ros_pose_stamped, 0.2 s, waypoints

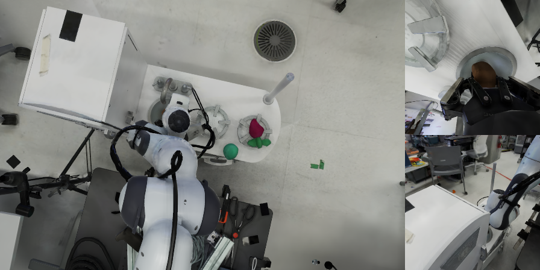R 576 167 1, 13 21 -97, -72 69 6, 51. Camera 434 -4 1351, 8 2 -100, 28 -96 0
pose: {position: {x: 0.5763, y: 0.1666, z: 0.0007}, orientation: {x: -0.384, y: 0.915, z: 0.073, w: 0.101}}
gripper: {position: 0.0506}

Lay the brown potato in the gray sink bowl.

pose: {position: {x: 0.5764, y: 0.1729, z: -0.0164}, orientation: {x: -0.391, y: 0.912, z: 0.068, w: 0.102}}
gripper: {position: 0.0108}
